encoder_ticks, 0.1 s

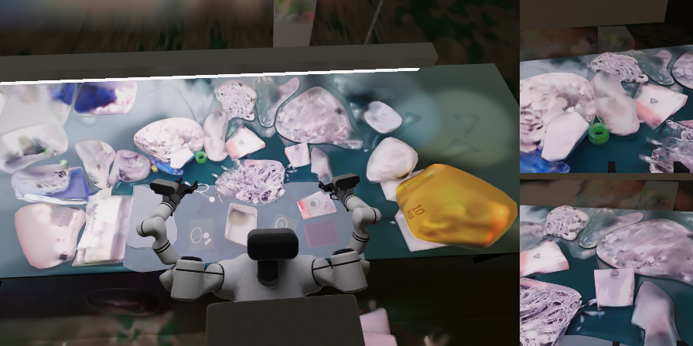R joints 13 115 -53 -122 -139 -96 161, 410 -298 203, 73 18 -66, 22 -98 -3, 64. L joints -11 -114 45 114 130 89 -150, 431 318 220, 79 -24 -56, -28 -96 1, 64. Camera -142 33 1376, 46 -2 -89, -5 -100 0
2194,3357,1450,660,467,954,3879,64,1918,751,2564,3344,3525,3062,341,64

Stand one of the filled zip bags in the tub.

2275,3372,1299,585,308,813,4095,64,1918,751,2564,3344,3525,3062,341,64
